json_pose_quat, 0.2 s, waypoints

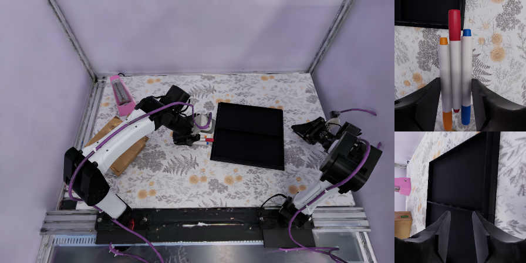R 354 -399 92, 84 44 -32, -3 -56 -83, 30. L 251 42 200, 3 -60 -80, -99 9 -10, 37. Camera -169 14 958, 51 1 -86, 0 -100 -1
{"right": {"position": [0.354, -0.399, 0.092], "rotation": [0.407, -0.779, 0.233, -0.416], "gripper": 0.030}, "left": {"position": [0.251, 0.042, 0.200], "rotation": [0.199, 0.631, -0.709, 0.245], "gripper": 0.037}}

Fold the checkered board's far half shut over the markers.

{"right": {"position": [0.360, -0.392, 0.089], "rotation": [0.394, -0.792, 0.231, -0.405]}, "left": {"position": [0.268, -0.001, 0.179], "rotation": [0.198, 0.634, -0.707, 0.244], "gripper": 0.034}}
